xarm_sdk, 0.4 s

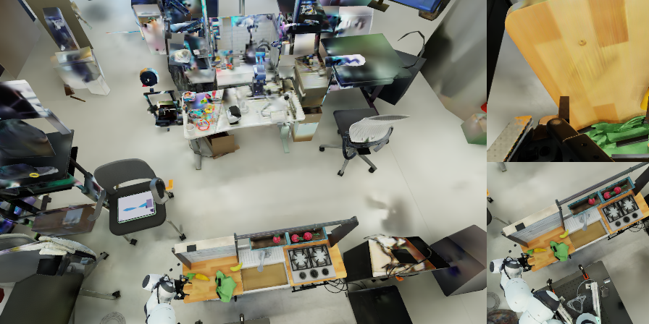R 540 203 78, -12 -52 -84, 97 -25 1, 59. Camera 420 -136 1851, 50 -5 -86, -9 -100 0
arm.set_servo_cartesian([540.4, 203.4, 77.9, 179.1, 32.4, 75.0])
arm.set_gripper_position(596)

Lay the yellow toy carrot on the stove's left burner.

arm.set_servo_cartesian([606.9, 152.3, 60.2, 168.2, 27.8, 70.4])
arm.set_gripper_position(598)
